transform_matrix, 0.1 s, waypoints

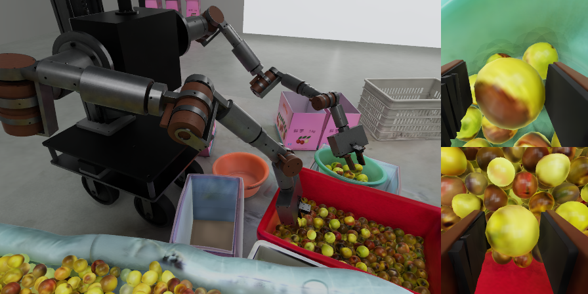R 713 -72 244, 32 10 -94, 5 -100 -9, 33. L 872 274 286, 54 -32 -78, -63 -76 -12, 43. Base. Camera 741 -726 952, -35 75 -56, 90 43 0
right matrix: 0.947 0.048 0.317 0.713 0.018 -0.995 0.097 -0.072 0.320 -0.086 -0.943 0.244; gripper: 0.033
left matrix: 0.557 -0.634 0.536 0.872 -0.557 -0.764 -0.325 0.274 0.616 -0.118 -0.779 0.286; gripper: 0.043
base: 0.000 0.000 0.000

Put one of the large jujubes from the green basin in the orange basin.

right matrix: 0.942 0.042 0.333 0.706 0.012 -0.996 0.093 -0.080 0.335 -0.083 -0.938 0.264; gripper: 0.028
left matrix: 0.570 -0.622 0.537 0.851 -0.541 -0.776 -0.325 0.279 0.619 -0.105 -0.778 0.296; gripper: 0.037
base: -0.001 0.000 0.000
